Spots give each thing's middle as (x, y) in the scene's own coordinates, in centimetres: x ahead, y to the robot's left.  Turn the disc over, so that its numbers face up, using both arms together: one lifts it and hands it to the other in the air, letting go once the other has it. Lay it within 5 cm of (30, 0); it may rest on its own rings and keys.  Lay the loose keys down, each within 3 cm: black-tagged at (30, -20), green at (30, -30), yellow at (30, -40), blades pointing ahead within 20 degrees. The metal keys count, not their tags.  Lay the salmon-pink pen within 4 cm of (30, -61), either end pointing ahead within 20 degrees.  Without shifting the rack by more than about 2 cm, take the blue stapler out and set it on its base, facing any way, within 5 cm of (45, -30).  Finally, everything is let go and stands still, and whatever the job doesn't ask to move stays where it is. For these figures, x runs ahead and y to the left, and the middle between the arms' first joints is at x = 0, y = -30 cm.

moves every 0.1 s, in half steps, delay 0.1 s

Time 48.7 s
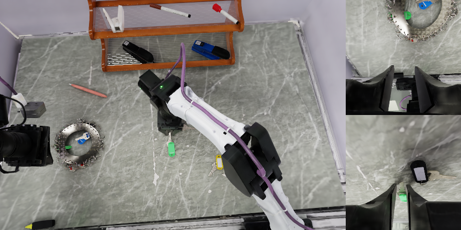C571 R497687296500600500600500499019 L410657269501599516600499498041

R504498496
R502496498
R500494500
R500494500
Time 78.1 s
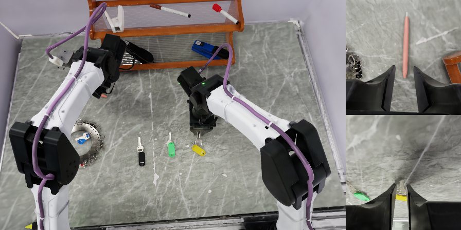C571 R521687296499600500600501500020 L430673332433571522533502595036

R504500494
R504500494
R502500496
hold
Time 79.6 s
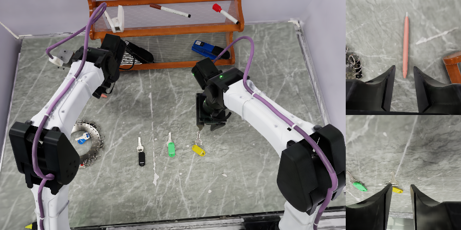C571 R528679299490599503600510499039 L430673332433571522533502595036

R535420614565468575509
R529432617577456570507
R520434621589450564500
R516434623599446557500
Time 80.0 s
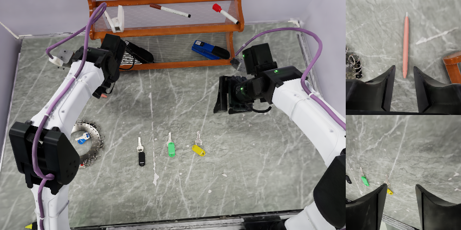C571 R540671312460589523592538511053 L430673332433571522533502595036

R518432625608444549500
R520434627614444539500
R522438625619444532500
R522452619621442522500
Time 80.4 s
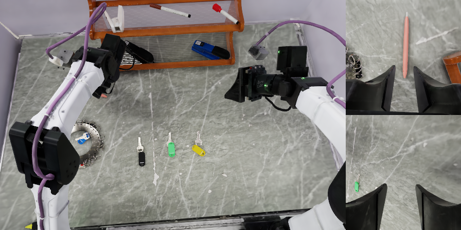C571 R548668327438564545578545544053 L430673332433571522533502595036

R525470611619444516500
R523482601612446509500
R522482593610450505500
R508474584596458501500
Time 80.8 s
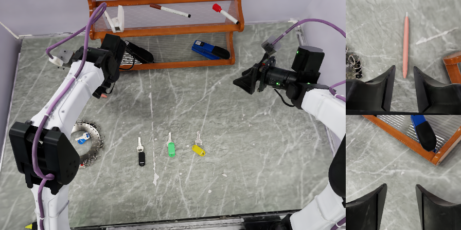C571 R555670341424537554564524573053 L430673332433571522533502595036

R500462584586464500500
R486450581568472499500
R480448575552478498500
R477458561536484500500
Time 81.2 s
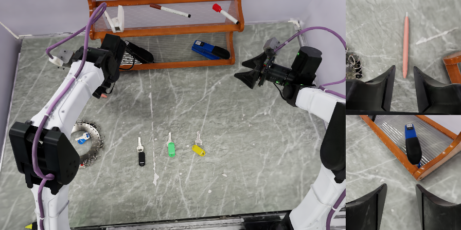C571 R557672351418521553554501584053 L430673332433571522533502595036

R476470551526488499500
R478478537518490501500
R475482529516490501500
R475480519514490501500
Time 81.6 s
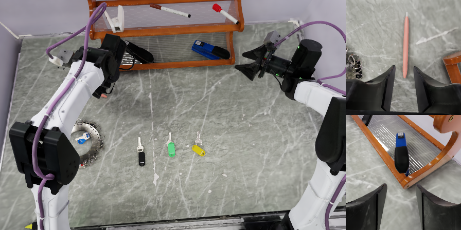C571 R558671357417518553553494585053 L430673332433571522533502595036

R475478515514490501500
R477478513514492501500
R479478513514492501500
R479478513514492501500
R479478513512492501500
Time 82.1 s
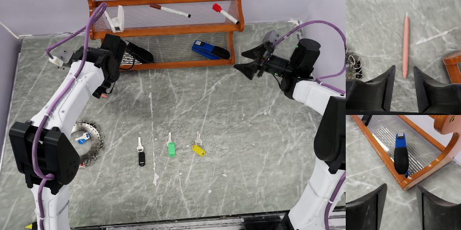C571 R557671358417518553552494585053 L430673332433571522533502595036

R481480511512492501500
R488484507508494502500
R496492502
hold
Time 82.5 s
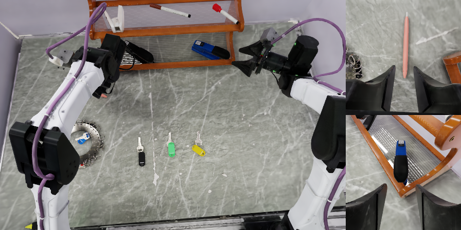C571 R554668360415515551549489586053 L430673332433571522533502595036

hold
R504502498
R504504500
R504504500
